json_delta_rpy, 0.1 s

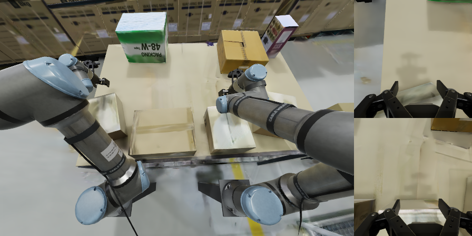R 574 -332 214, 29 1 -96, 5 -100 1, 88. L 692 539 173, 29 2 -96, 5 -100 0, 87. Camera 82 -1 905, 44 0 -90, 0 -100 0

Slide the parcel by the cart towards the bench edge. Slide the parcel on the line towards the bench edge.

{"right": {"position": {"x": 5.5, "y": -5.4, "z": -0.2}}}
